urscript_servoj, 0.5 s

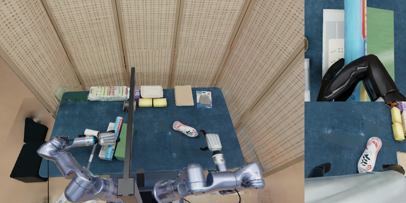R joints 2 -68 1 -92 -92 86 -5, 307 -373 178, 39 53 -75, 89 -2 45, 97, tips -12 76 137, -18 158 142, -26 78 89, -36 77 70, -51 83 61. L joints -47 -79 12 -53 130 84 14, 362 197 125, 31 -14 -94, -17 -98 9, 43, tips 22 88 120, 42 125 140, 37 73 85, 46 78 65, 62 74 56. Camera -146 -46 1272, 57 -1 -82, -2 -100 0
servoj([0.0388, -1.1877, 0.0210, -1.6026, -1.6123, 1.4998, -0.0892]) # right
rq_move(0) # right
set_thumb([-0.012, 0.076, 0.137]) # right
set_index([-0.018, 0.158, 0.142]) # right
set_middle([-0.026, 0.078, 0.089]) # right
set_ring([-0.036, 0.077, 0.070]) # right
set_little([-0.051, 0.083, 0.061]) # right
servoj([-0.8275, -1.3839, 0.2042, -0.9296, 2.2736, 1.4680, 0.2436]) # left
rq_move(141) # left
set_thumb([0.022, 0.088, 0.120]) # left
set_index([0.042, 0.125, 0.140]) # left
set_middle([0.037, 0.073, 0.085]) # left
set_ring([0.046, 0.078, 0.065]) # left
set_little([0.062, 0.074, 0.056]) # left

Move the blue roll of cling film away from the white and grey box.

servoj([-0.8516, -1.3513, 0.1976, -1.0387, 2.2595, 1.3969, 0.3012]) # left
rq_move(255) # left
set_thumb([0.023, 0.087, 0.121]) # left
